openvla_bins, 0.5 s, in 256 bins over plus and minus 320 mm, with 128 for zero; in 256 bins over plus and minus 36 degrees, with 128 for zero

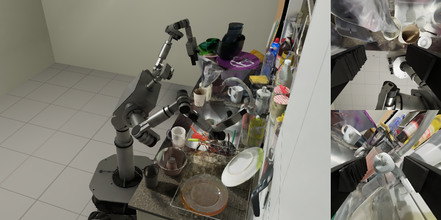R 464 20 1836, 70 -41 58, 48 -34 -81, 65. L 221 -364 2204, 24 84 48, -28 53 -80, 72. Base. Head -2 42. Camera 1236, 0 -83 -56

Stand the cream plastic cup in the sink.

126 128 126 128 128 128 228 128 128 128 128 128 128 254 128 128 128 128 128
